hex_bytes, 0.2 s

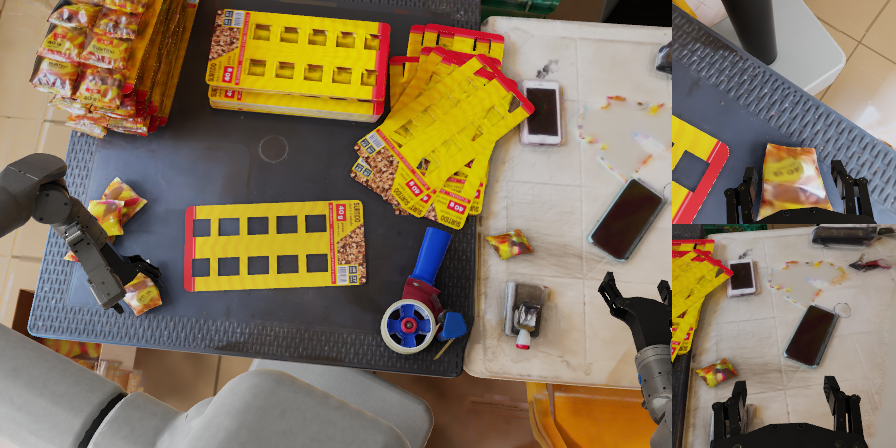R 447 925 162, 15 58 80, 99 -2 -17, 72. L -350 1103 172, 32 82 -47, -83 0 -56, 71. Camera 1142, 0 96 26, 100 0 0

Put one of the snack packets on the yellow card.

8008008008008008000007C37FC855800800800002
